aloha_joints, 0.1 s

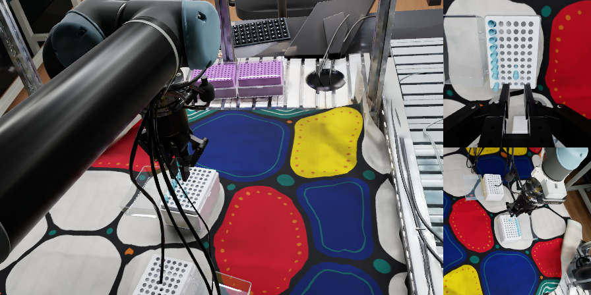R joints -11 -76 85 -97 -89 2, 589 0 133, -1 0 -100, -19 -98 0, 20. Camera -1 -248 738, 72 20 -66, 14 -98 -13
[-0.193, -1.326, 1.478, -1.700, -1.559, 0.033, 0.23]

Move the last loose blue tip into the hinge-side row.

[-0.191, -1.323, 1.479, -1.705, -1.559, 0.036, 0.23]
